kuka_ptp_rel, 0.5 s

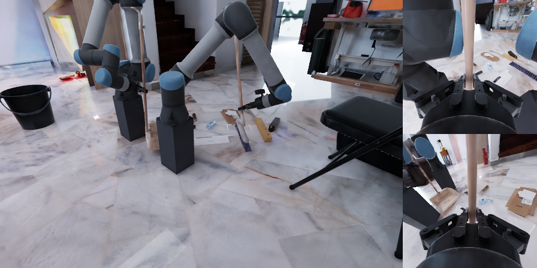R joints -226 -46 99 -85 -62 -149, 457 -366 254, -18 87 -47, 97 8 -22, 18. L joints 32 -88 136 -77 -76 -170, 1 25 391, 84 25 -47, 26 -96 -4, 16. Camera -615 -1039 770, 62 60 -49, 69 -72 0

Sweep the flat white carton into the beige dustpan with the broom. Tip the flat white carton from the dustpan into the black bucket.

R: PTP_REL {A1 -0.12, A2 -0.03, A3 0.13, A4 -0.11, A5 0.09, A6 0.22}
R: GRIP(0.3)
L: PTP_REL {A1 -0.02, A2 -0.08, A3 -0.04, A4 0.11, A5 -0.03, A6 -0.01}
L: GRIP(0.3)
